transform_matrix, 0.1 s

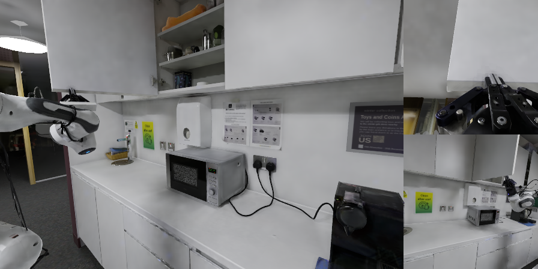R 326 393 640, 6 58 81, 99 -10 0, 2. Camera 7 -691 533, 77 63 -13, 63 -78 -2
matrix: -0.080 0.995 0.062 0.326 -0.809 -0.101 0.579 0.393 0.582 -0.004 0.813 0.640; gripper: 0.002

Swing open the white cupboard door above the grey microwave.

matrix: -0.081 0.995 0.061 0.323 -0.809 -0.101 0.579 0.370 0.582 -0.003 0.813 0.628; gripper: 0.043
